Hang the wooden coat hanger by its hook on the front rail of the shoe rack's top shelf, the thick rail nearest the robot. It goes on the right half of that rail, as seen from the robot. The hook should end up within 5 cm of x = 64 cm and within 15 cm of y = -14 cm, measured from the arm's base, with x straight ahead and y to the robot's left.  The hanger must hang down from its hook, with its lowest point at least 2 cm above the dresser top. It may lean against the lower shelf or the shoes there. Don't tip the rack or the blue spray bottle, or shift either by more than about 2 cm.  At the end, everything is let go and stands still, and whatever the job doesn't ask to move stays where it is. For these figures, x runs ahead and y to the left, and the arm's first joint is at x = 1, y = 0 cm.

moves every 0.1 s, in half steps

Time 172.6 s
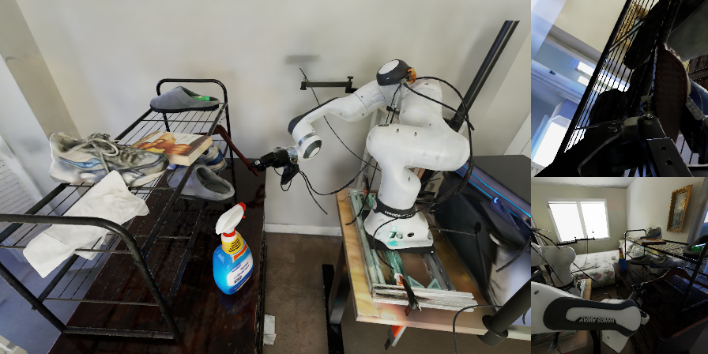C536 R483643465418490443537416461022e623570485

hold
hold
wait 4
R498502501501500502515
R498504501500500500515
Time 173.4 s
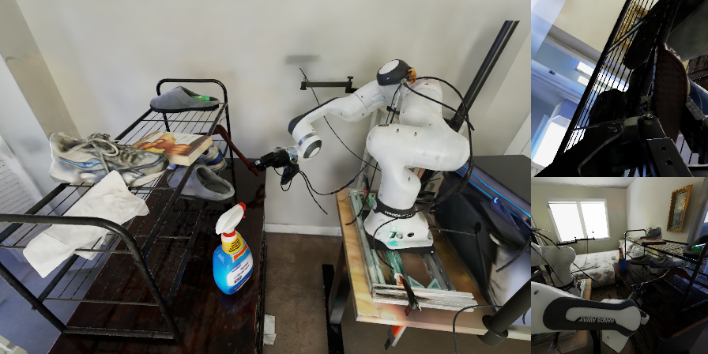C536 R483643465418490443537416461025e623570485

R498504501500500500536
R498504501500502500528
R499506503500502500519
R499506503500502500511
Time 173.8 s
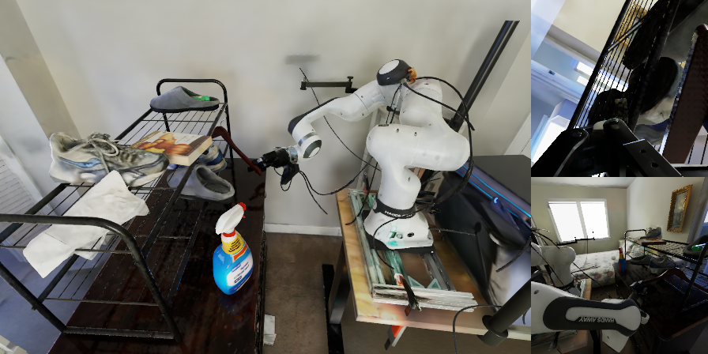C536 R483642465418490443538416461056e623570485

R499506503
R498506501
R498506501
R498506501
R498506501
R498506501
R498506501
R498504501
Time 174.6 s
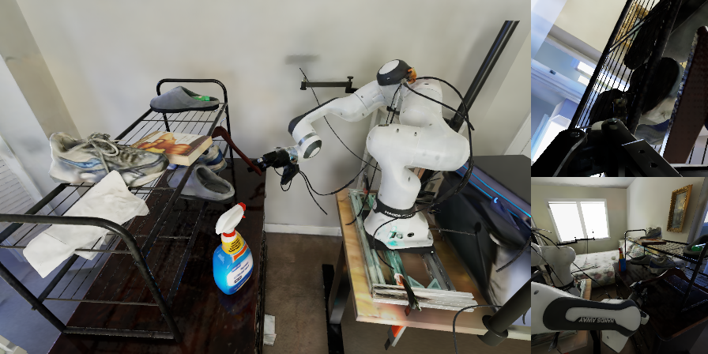C536 R483643465418490444537416460057e623570485

R513504510498500501510
R528502517498500501510
R552500523500500500508
R565494522
